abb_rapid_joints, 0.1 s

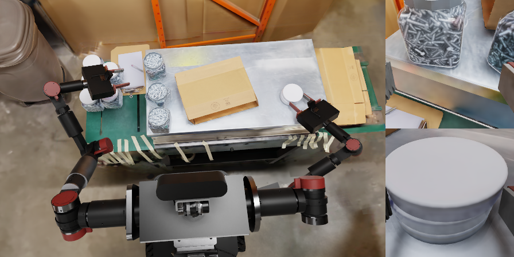R joints 105 -73 -34 -95 65 97 -64, 431 -508 208, 83 43 -37, 47 -88 1, 70. L joints -131 -90 72 -84 -58 102 59, 570 268 268, 33 -86 -38, -93 -36 0, 67. Camera -6 -3 1303, 29 -2 -96, -7 -100 0
T_ROB_R: MoveAbsJ [105.4,-73.4,-33.9,-95.4,65.0,97.3,-64.0], vmax, fine, tool0;
T_ROB_R: g_MoveTo 69.6;
T_ROB_L: MoveAbsJ [-131.4,-89.6,72.0,-83.6,-57.5,102.2,59.2], vmax, fine, tool0;
T_ROB_L: g_MoveTo 66.7;

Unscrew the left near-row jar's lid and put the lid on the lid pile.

T_ROB_R: MoveAbsJ [105.3,-71.5,-33.3,-97.0,65.6,99.5,-61.7], vmax, fine, tool0;
T_ROB_R: g_MoveTo 70.0;
T_ROB_L: g_MoveTo 66.5;
